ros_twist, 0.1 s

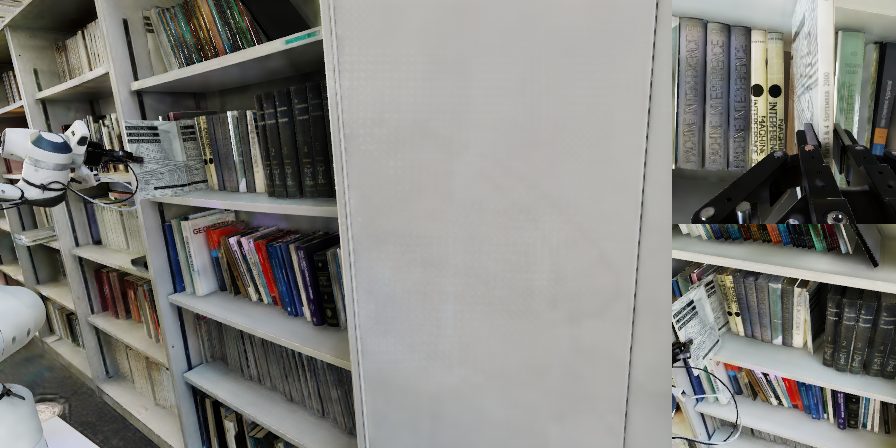R 575 454 570, 97 -4 -25, 1 99 -13, 16. Camera -129 -823 613, 78 58 -22, 58 -81 -9

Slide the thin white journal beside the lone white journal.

twist: {linear: {x: 0.000, y: -0.005, z: 0.000}, angular: {x: 0.02, y: 0.02, z: 0.02}}
gripper: {position: 0.000}
